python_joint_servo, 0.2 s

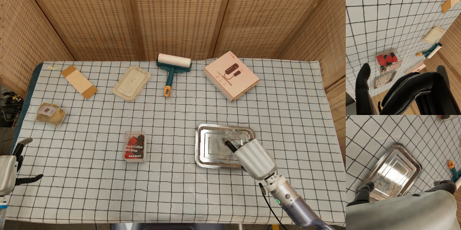R joints 27 -68 0 -97 -97 72 -28, 371 -213 174, 30 33 -90, 69 57 44, 106, tips -3 66 143, -4 161 140, -23 81 103, -33 82 79, -50 83 72. L joints -3 -68 -5 -93 82 87 10, 326 431 193, 53 -52 -67, 84 23 49, 103, tips 23 64 141, 30 156 143, 35 78 87, 45 82 71, 57 84 57. Camera 223 -8 857, 37 0 -93, 3 -100 1
right.servo_j([0.463, -1.193, 0.009, -1.699, -1.687, 1.251, -0.486])
right.gripper.move(0.106)
right.move_thumb(-0.003, 0.066, 0.143)
right.move_index(-0.004, 0.161, 0.140)
right.move_middle(-0.023, 0.081, 0.103)
right.move_ring(-0.033, 0.082, 0.079)
right.move_little(-0.050, 0.083, 0.072)
left.servo_j([-0.059, -1.185, -0.089, -1.623, 1.432, 1.525, 0.177])
left.gripper.move(0.103)
left.move_thumb(0.023, 0.064, 0.141)
left.move_index(0.030, 0.156, 0.143)
left.move_middle(0.035, 0.078, 0.087)
left.move_ring(0.045, 0.082, 0.071)
left.move_little(0.057, 0.084, 0.057)

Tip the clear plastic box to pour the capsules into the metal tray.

right.servo_j([0.558, -1.205, 0.021, -1.720, -1.675, 1.163, -0.536])
